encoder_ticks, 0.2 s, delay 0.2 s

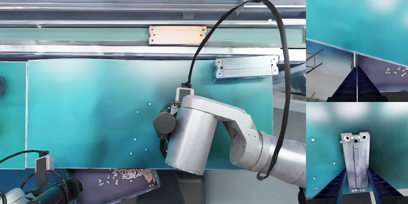R joints -46 -30 61 -104 -48 93 -10, 247 -64 16, -1 1 -100, -10 -100 0, 54. L joints 14 56 -40 -128 23 72 20, 77 260 -47, 0 1 -100, 31 -95 -1, 5. Camera 302 -1 704, 4 1 -100, 0 -100 -1
1523,1710,2737,860,1503,3104,1930,54,2208,2687,1591,596,2313,2868,2278,5

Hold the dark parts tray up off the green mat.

1487,1737,2753,880,1491,3110,1960,12,2122,2589,1531,603,2276,2975,2286,0
